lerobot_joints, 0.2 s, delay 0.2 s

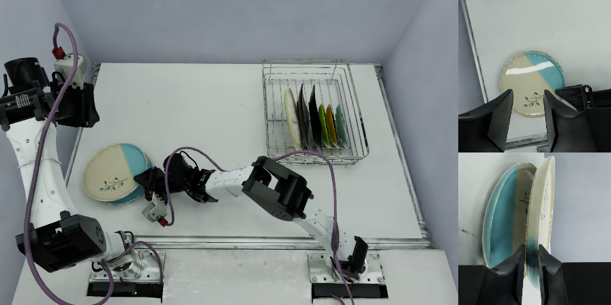R joints 64 140 90 28 -27 -92, 237 301 59, -7 94 -35, 13 35 93, 13. L joints 23 77 92 -65 23 25, 307 378 308, 69 -13 -72, -18 -98 0, 36. Camera -164 16 962, 49 1 -87, 1 -100 0
{"right_j1.pos": 64.3, "right_j2.pos": 140.2, "right_j3.pos": 89.7, "right_j4.pos": 27.8, "right_j5.pos": -27.3, "right_j6.pos": -92.0, "right_grip.pos": 15, "left_j1.pos": 22.6, "left_j2.pos": 77.3, "left_j3.pos": 91.9, "left_j4.pos": -65.2, "left_j5.pos": 22.9, "left_j6.pos": 24.6, "left_grip.pos": 41}

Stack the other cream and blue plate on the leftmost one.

{"right_j1.pos": 64.5, "right_j2.pos": 142.5, "right_j3.pos": 87.1, "right_j4.pos": 33.0, "right_j5.pos": -24.7, "right_j6.pos": -91.2, "right_grip.pos": 0, "left_j1.pos": 22.6, "left_j2.pos": 77.3, "left_j3.pos": 91.9, "left_j4.pos": -65.2, "left_j5.pos": 22.9, "left_j6.pos": 24.6, "left_grip.pos": 41}
